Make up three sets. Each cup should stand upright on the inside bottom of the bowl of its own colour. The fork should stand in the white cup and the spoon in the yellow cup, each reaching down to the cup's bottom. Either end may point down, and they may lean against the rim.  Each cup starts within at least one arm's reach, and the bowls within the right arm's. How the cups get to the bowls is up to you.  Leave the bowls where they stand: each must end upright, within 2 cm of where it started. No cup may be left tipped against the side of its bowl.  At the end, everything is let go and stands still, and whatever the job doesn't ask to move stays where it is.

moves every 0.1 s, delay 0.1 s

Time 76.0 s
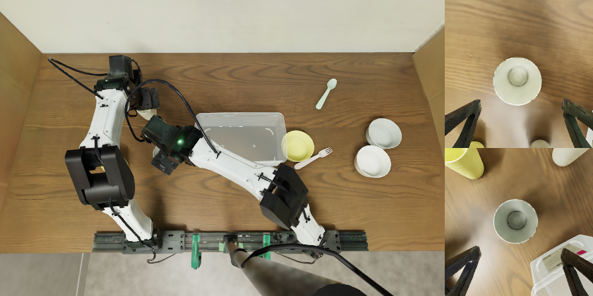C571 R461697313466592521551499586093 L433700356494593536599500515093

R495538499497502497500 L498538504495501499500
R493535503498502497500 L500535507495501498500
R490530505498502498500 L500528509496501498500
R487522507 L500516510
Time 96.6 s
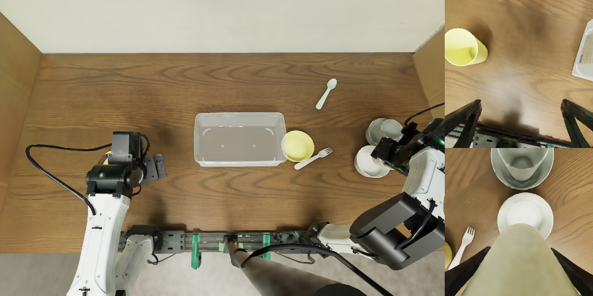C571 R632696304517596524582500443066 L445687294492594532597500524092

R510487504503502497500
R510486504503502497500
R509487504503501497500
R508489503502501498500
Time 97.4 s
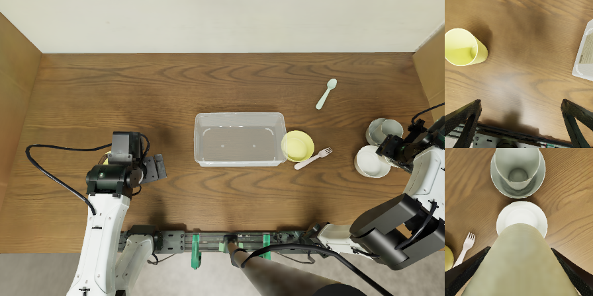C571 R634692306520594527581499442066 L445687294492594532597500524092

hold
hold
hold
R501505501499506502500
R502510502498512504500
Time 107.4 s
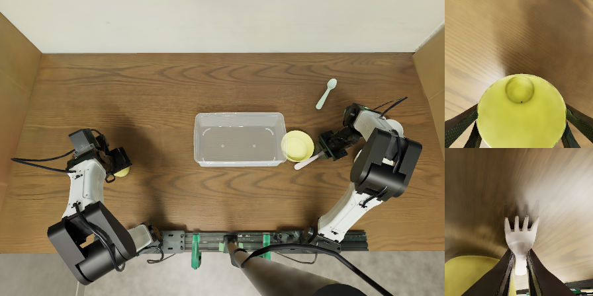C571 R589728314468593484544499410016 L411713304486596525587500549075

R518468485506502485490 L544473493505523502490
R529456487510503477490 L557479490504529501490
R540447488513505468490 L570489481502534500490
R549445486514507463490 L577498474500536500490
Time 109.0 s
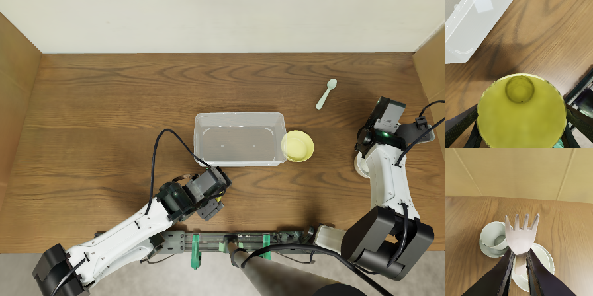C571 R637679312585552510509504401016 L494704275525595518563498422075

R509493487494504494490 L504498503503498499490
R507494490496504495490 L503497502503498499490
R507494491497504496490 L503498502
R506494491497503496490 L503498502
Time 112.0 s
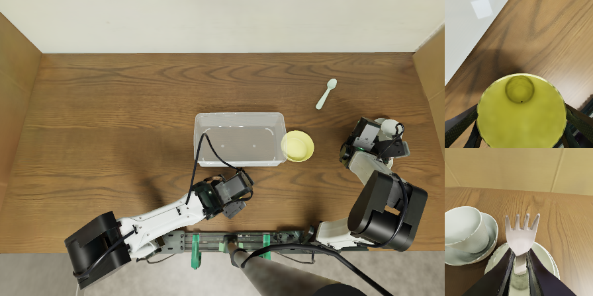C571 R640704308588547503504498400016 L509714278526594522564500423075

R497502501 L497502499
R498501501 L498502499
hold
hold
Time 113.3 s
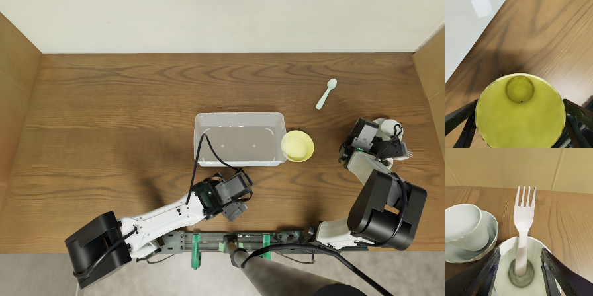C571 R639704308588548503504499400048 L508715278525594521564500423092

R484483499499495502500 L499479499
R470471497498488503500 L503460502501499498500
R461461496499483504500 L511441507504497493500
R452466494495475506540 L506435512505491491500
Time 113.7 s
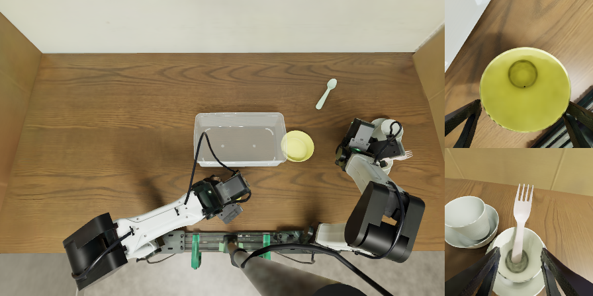C571 R632700306586550507511494401048 L503711275517597517564502423092

R448475493491468507540 L494440513505485491500
R442486490487463507523 L477451515504477493500
R437491489485459507506 L465457520505471493500
R434496489484458507500 L453464524505467493500
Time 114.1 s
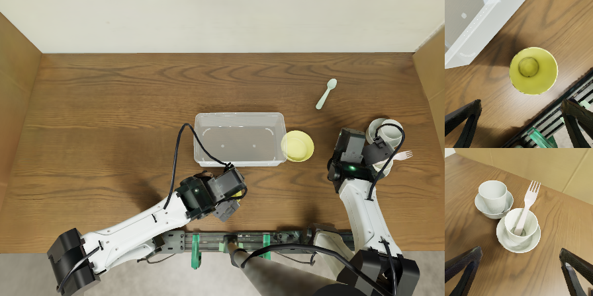C571 R612691300575558530547485413093 L495696277515596522577503436092

R432498489485457506500 L447468525506465494500
R430501488485457506500 L441474525506464495500
R429503486486457506500 L437480524505463496500
R429503486487458506500 L435486522504464497500
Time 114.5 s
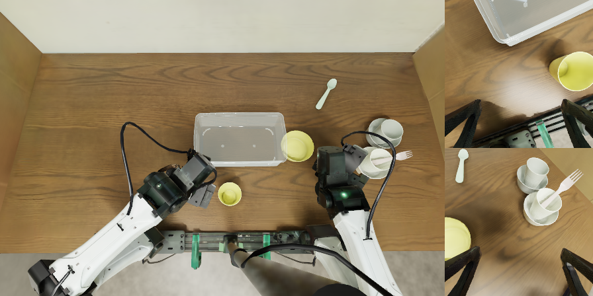C571 R593690295556568547578476442093 L478690284508595529594502466092

R428502485488459507500 L435490519503467498500
R428499485489460508500 L440494516503471498500
R427495485490462509500 L445496513502475499500
R427494485490463510500 L457498510501482498500
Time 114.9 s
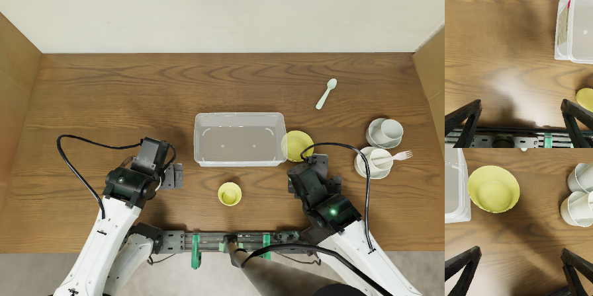C571 R571694289529578555595471490093 L455687291495595532600502509092

R428497482488463509500 L467498509501487498500
R431498480486463508500 L484498508502494498500
R431498479485461508500 L495496506502499498500
R432497480485459508500 L501495505503501498500
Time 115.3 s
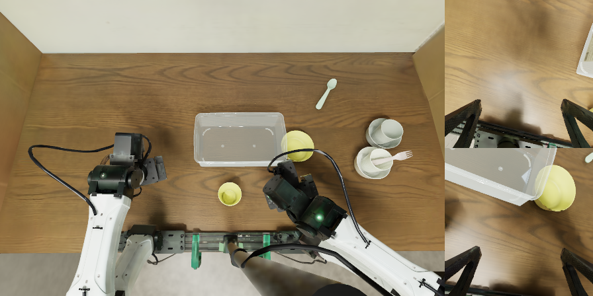C571 R548696284501587549591478537093 L444688293490595530597503525092

R434496479484457508500 L501495505503501498500
R439495479485457507500 L502495505503501498500
R442494479486458507500 L502495505503501498500
R452492482489465508500 L501495504502501498500
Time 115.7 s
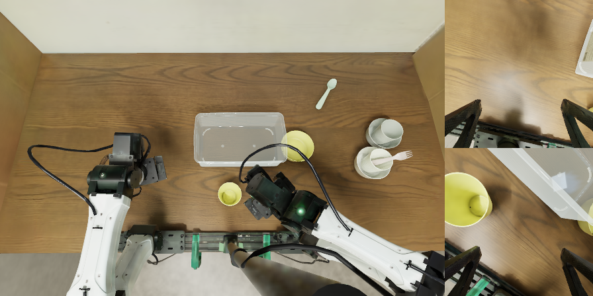C571 R531699279484594530570489571093 L445688293491595530597502524092

R462490486491471508500 L501495503
R473487490495481508500 L501495503
R479484495497487508500 L501495503
R485485497499492507500 L500496503
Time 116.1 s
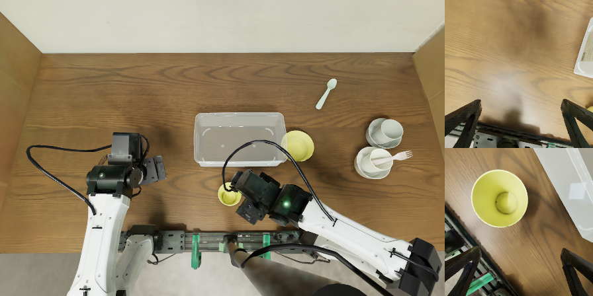C571 R525701277479596520555495583093 L445688293492595530597501524092

R487485499499494506500 L500497502
R488486499500496506500
R488486499500496506500
R491489499500497505500
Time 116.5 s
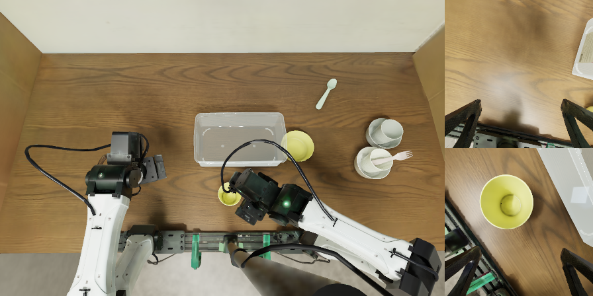C571 R523699277475595518552497585093 L445687294492595531597500524092

R494492499500498503500
R497495499
R499497500
hold
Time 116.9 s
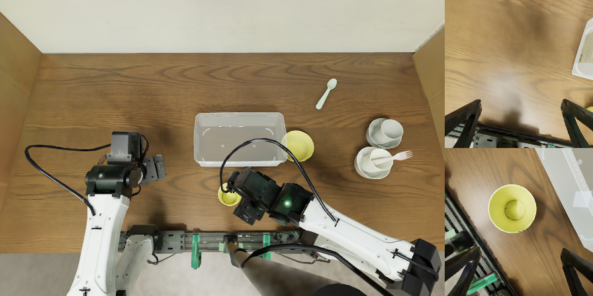C571 R521697277472595517551499586093 L445687294492595531597500524092

hold
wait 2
R497508498
R493516496
R489525498
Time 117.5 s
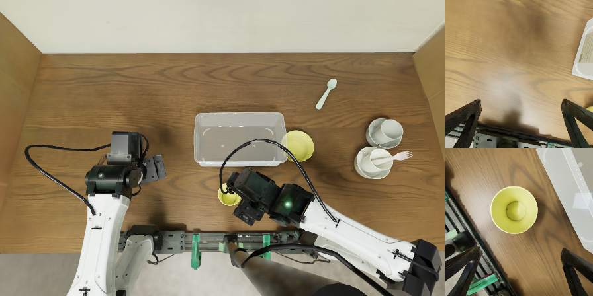C571 R518696277469593519548499587093 L445687294492595531597500524092

R492538498497502496500
R494543501496503494500
R493542504497503494500
R494537505497503495500
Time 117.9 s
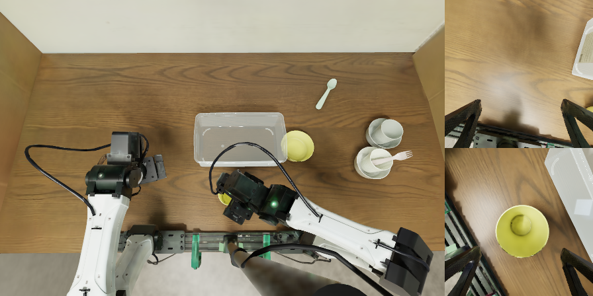C571 R512703278467593518548500588093 L445687294492595531597500524092

R497535504497503495500
R502530502497503495500
R506526500497503495500
R509521498498503495500
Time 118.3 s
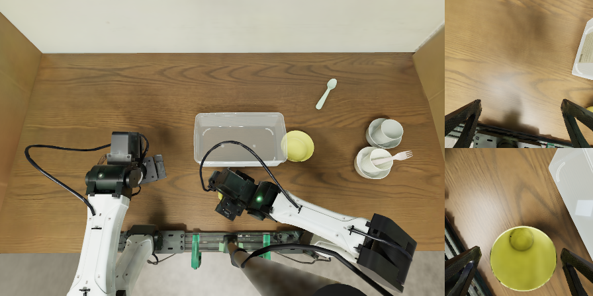C571 R507709281467593518548500588093 L445687294492595531597500524092

R511518497498503495500
R512517497498503495500
R511517497498503495500
R511517497498503495500
R511517497498503495500
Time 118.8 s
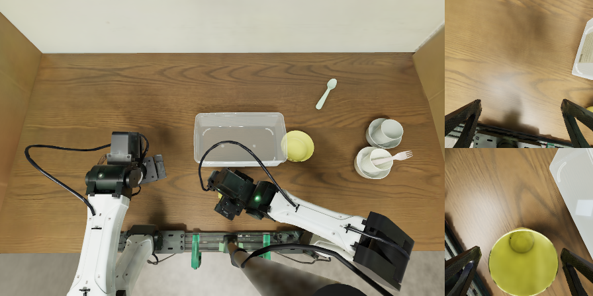C571 R507711280468593517548500588093 L445687294492595531597500524092

R510513498498503496500
R506507499499502498500
R503503500
R501501501
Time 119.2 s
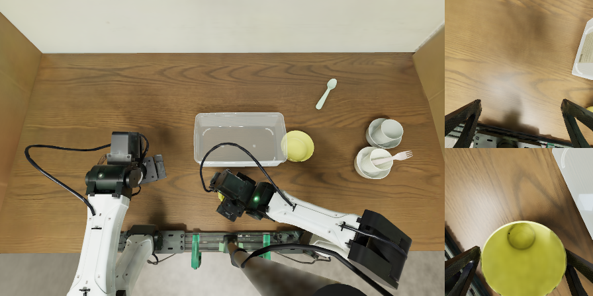C571 R509714280472594516550500587093 L445687294492595531597500524092

hold
hold
hold
R500500500500500500468
R500500500500500500468
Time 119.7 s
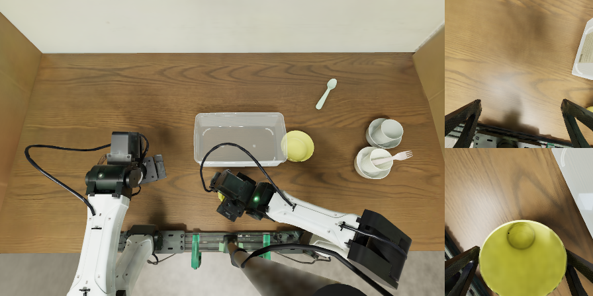C571 R509714280472595517550500587084 L445687294492595531597500524092

R500500500500500500485
R500500500500500500486
R501491500500500500486
R503482500
R512466501500501500490
R517450504501501503490
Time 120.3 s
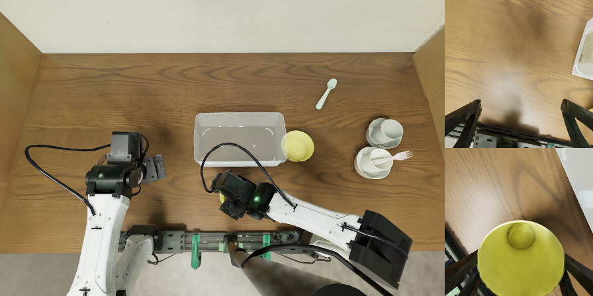C571 R514713277478597513550500586076 L445687294492595531597500524092

R523438512503502506490
R529434516503502508490
R538439519504501506490
R541444521505499506490
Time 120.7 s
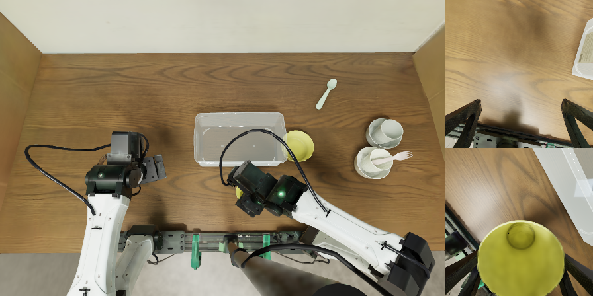C571 R528696281480597515558500581076 L445687294492595531597500524092

R544451525506497505490
R547456529506496504490
R548464534506494503490
R549470538506491503490
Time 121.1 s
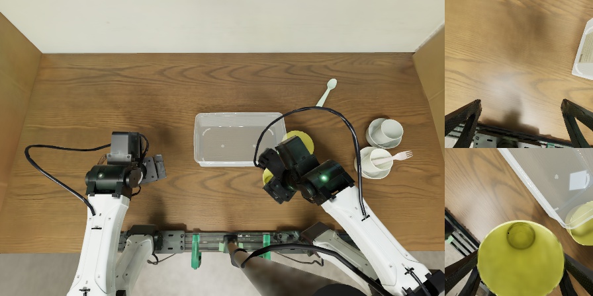C571 R548685290481596519566498575076 L445687294492595531597500524092

R545480542505489502490
R542488544505487502490
R534497543504486503490
R528501543504487505490
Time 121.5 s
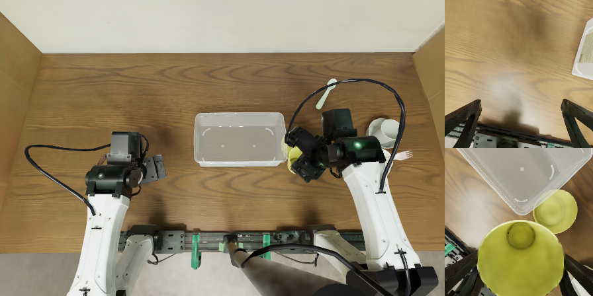C571 R566684304481597517566500575076 L445687294492595531597500524092

R518508543505487506490
R512513542506489507490
R505512534505491506490
R501510528505493505490
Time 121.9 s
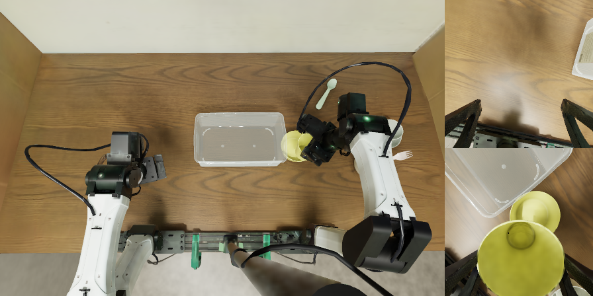C571 R572691315477596515561502579076 L445687294492595531597500524092

R498500520506494504490
R497493513505496504490
R497489509505497504490
R497488509505497503490
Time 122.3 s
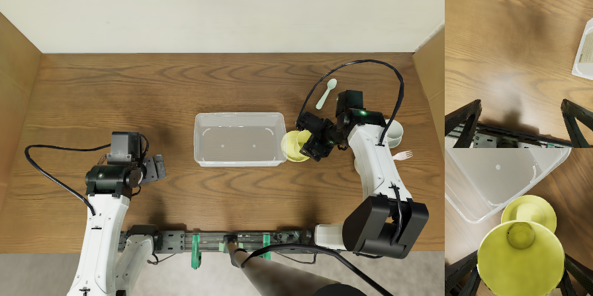C571 R572696319475596515558503581076 L445687294492595532597500524092

R498489509505498503490
R498489509505498503490
R498491507503498502490
R498494504502499502490
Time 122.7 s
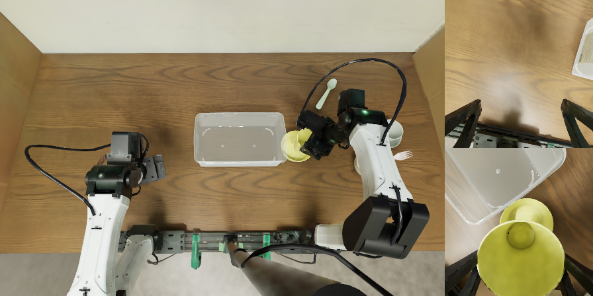C571 R572693321473595518557501582076 L445687294492595532597500524092

R499497501
hold
hold
hold
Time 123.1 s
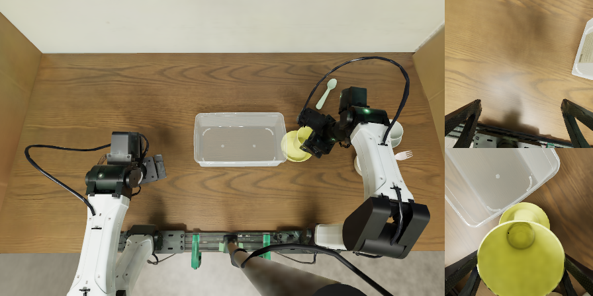C571 R572693321472594519556501583076 L445687294492595532597500524092

hold
R497508503
R494516506
R493526507
R494534502
R494540495495501500490
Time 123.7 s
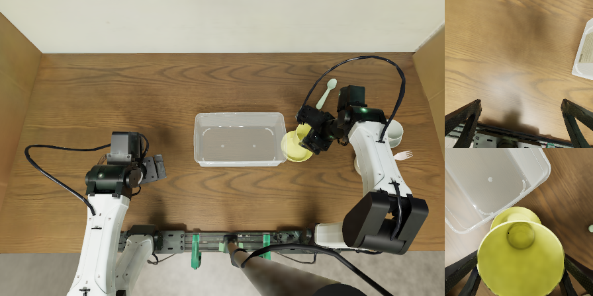C571 R572697326472593522556497583076 L445687294492595532597500524092

R495541491495501500490
R497538490495501500490
R501535489495501500490
R501528490495501500490
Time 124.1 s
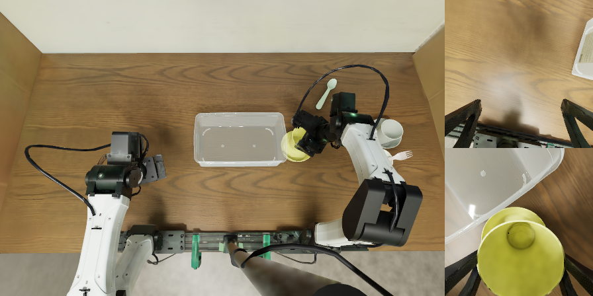C571 R572707326472594521556498583076 L445687294492595532597500524092

R499523489496500500490
R498516490497500500490
R498513490497500500490
R498511491497500500490
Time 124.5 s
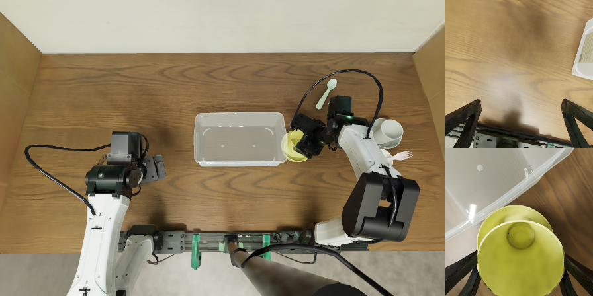C571 R572710326472594521556499583076 L445687294492595532597500524092

R499510491497500500490
R498510491497500500490
R498511491497500500490
R499508493
R499505496
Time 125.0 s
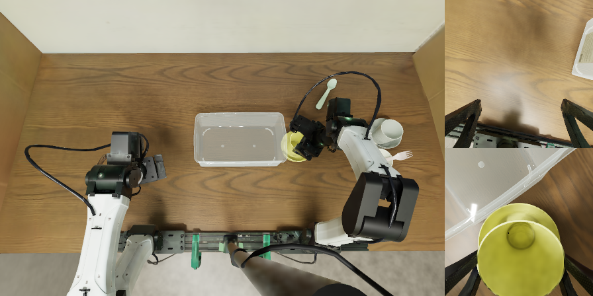C571 R571712324472594519556500583076 L445687294492595532597500524092

R500502498
hold
hold
hold
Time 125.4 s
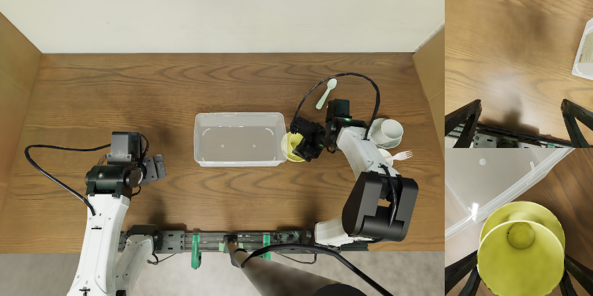C571 R571712324471594518556501583076 L445687294492595532597500524092

hold
R500500500500500499519
R500500500500500499519
R501500500500501499513
hold
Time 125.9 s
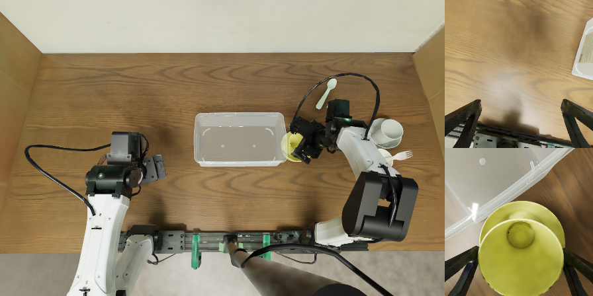C571 R571712324472594518556501583093 L445687294492595532597500524092

hold
hold
R501485500
R501470500501501498500
